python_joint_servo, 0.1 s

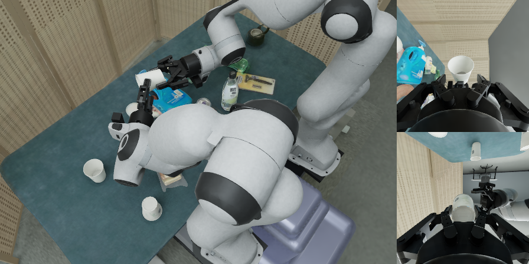R joints -14 -1 32 -146 120 109 -15, 469 86 315, 31 95 -1, -95 31 0, 57. L joints -2 -17 14 -164 -110 106 17, 449 135 319, 61 -79 1, -3 -1 100, 85. Camera -111 491 1121, 35 -38 -86, -72 -70 1
right.servo_j([-0.248, -0.020, 0.550, -2.545, 2.094, 1.908, -0.261])
right.gripper.move(0.057)
left.servo_j([-0.029, -0.305, 0.253, -2.857, -1.921, 1.854, 0.303])
left.gripper.move(0.085)

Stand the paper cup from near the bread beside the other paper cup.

right.servo_j([-0.247, -0.022, 0.551, -2.545, 2.092, 1.913, -0.255])
right.gripper.move(0.058)
left.servo_j([-0.049, -0.282, 0.252, -2.837, -1.926, 1.868, 0.274])
